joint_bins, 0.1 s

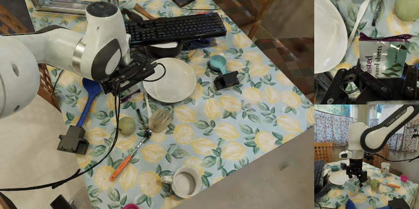R joints 6 42 10 -90 -8 132 -58, 676 176 71, 0 0 -100, -98 20 0, 77. Camera 462 -176 717, 34 29 -89, 66 -75 0

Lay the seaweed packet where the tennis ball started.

127 124 127 125 130 127 132 233
